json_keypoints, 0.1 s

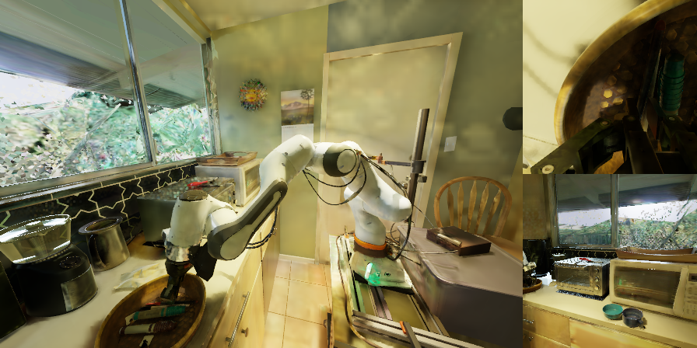R 610 491 266, 29 12 -95, -39 92 -1, 16. Camera 197 759 733, 36 -91 -22, -93 -36 -3
{"arm": {"points": [575.6, 477.2, 379.7, 617.4, 474.5, 265.8, 603.1, 508.1, 265.6]}}

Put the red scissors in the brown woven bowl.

{"arm": {"points": [574.9, 476.2, 381.9, 616.2, 473.5, 267.8, 602.0, 506.9, 267.6]}}
